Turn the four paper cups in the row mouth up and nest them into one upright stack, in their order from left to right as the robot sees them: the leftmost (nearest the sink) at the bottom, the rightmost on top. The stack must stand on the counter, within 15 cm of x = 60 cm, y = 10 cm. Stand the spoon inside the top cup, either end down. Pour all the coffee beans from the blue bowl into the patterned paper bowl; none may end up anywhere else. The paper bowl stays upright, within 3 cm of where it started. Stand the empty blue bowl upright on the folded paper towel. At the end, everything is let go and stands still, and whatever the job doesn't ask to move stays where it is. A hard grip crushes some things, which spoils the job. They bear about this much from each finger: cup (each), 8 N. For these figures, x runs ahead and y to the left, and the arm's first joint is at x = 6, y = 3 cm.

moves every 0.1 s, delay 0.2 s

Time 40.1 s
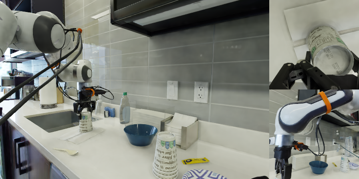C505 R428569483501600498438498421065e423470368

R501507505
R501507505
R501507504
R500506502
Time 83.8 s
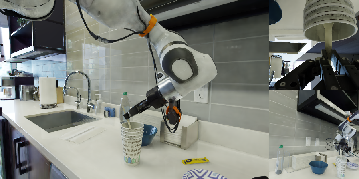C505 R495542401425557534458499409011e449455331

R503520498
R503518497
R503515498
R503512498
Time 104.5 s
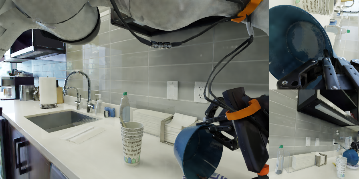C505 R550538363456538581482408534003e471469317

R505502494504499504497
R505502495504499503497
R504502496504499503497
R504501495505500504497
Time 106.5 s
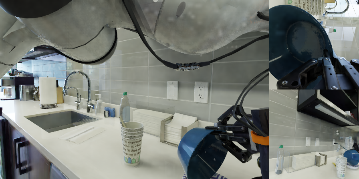C505 R554538358453523585489403521003e478477313

R481486529474501485497
R470484524474500484497
R462485517475500484497
R453493499482497487497
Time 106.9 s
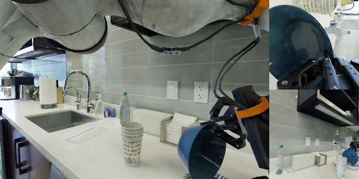C505 R552536367454548575477412542003e471469318

R447500485488495490497
R444506474492493493497
R455509475496494494497
R455509477497493494497
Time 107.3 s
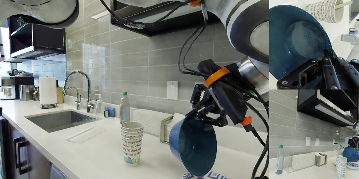C505 R541533367456564562466424555003e458458321

R452508479497492493497
R447508480497490492497
R454505484498492493497
R451503486498491493497
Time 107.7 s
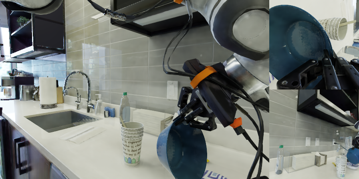C505 R530536361452568556460427555003e450452319

R449504485498491492497
R445505485498489491497
R452504488499491492497
R450503490499491492497
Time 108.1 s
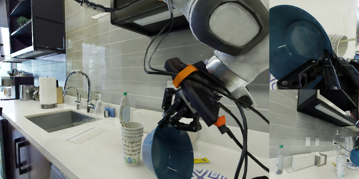C505 R520536358450571550455429554003e442448316

R448503491499490492497
R444505491499489491497
R452504493499491492497
R451504495499490491497
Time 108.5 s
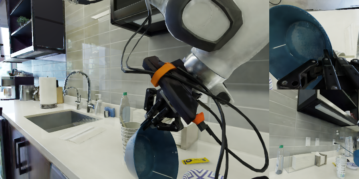C505 R506537355448574543448432552003e431444310

R449504497499490491497
R445505499499489490497
R454505500499491491497
R453505503499491491497
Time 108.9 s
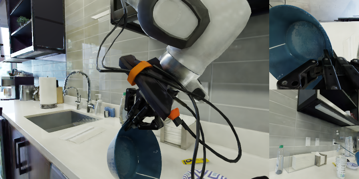C505 R493537355447576537441435548003e421442305

R452505505499491491497
R449506508498490491497
R457506507498492491497
R458506509498492490497
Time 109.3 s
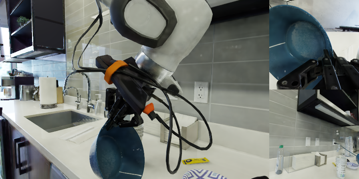C505 R481537357446578531434438543003e412442299

R458506512499491490497
R454507515499490490497
R462507512499492491497
R463508514499492490497
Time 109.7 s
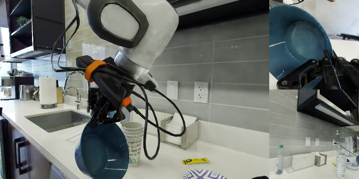C505 R469537362447581525428442538003e404443295

R465509517500491489497
R463511521500490488497
R469510518500492489497
R470511522501492488497
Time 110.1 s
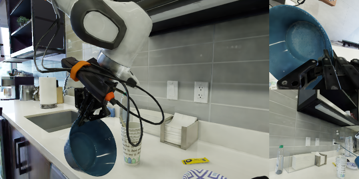C505 R459538368450585518422447532003e398444292

R472511526502492487497
R471512531502490487497
R475511526503492489497
R478512529503492488497
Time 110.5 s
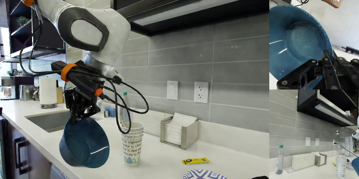C505 R451540374455589513415454526003e395445290

R481513531504492487497
R480515536504491486497
R483513530503492488497
R484514532503492488497
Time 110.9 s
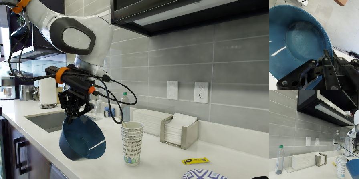C505 R444543386465593510408464517003e395445290

R486516534503491488497
R486518539503490487497
R488515533503491489497
R488514535502491489497
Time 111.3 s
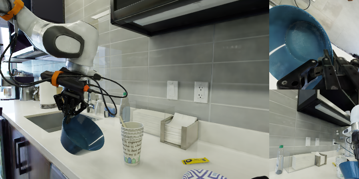C505 R439546394473596509404473510003e395444291

R490513537502490488497
R490513542502489486497
R492511536502490488497
R491512537502490488497
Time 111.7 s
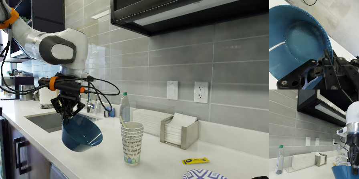C505 R433550404482598509402482502003e397443296

R491512539502490487497
R490513544502489485497
R491511537502490488497
R489511539502489488497
